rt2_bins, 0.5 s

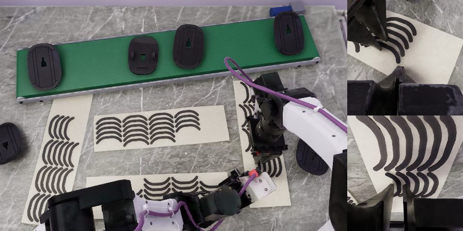R 255 -235 20, 0 0 -100, 7 -100 0, 15. L 193 -211 20, 53 -78 -33, -84 -54 -7, 0. Camera 2 -5 863, 39 -1 -92, 3 -100 2

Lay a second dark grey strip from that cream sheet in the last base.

0 128 128 128 127 128 128 215 128 127 128 128 128 128 255
